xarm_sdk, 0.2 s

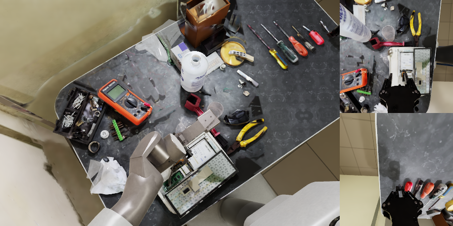R 423 -639 40, 16 3 -99, -13 99 1, 11. L 349 101 121, 3 -30 -95, -100 -9 0, 43. Camera 261 194 985, 23 -13 -97, -53 -85 -1
right.set_servo_cartesian([423.5, -639.1, 40.0, 179.7, 9.2, -172.5])
right.set_gripper_position(129)
left.set_servo_cartesian([348.5, 100.9, 121.3, -179.8, -17.3, -85.2])
left.set_gripper_position(520)

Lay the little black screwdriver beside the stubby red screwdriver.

right.set_servo_cartesian([424.5, -639.3, 27.3, 179.5, 9.3, -172.5])
right.set_gripper_position(0)
left.set_servo_cartesian([348.4, 100.8, 121.3, -179.8, -17.2, -85.2])
left.set_gripper_position(527)
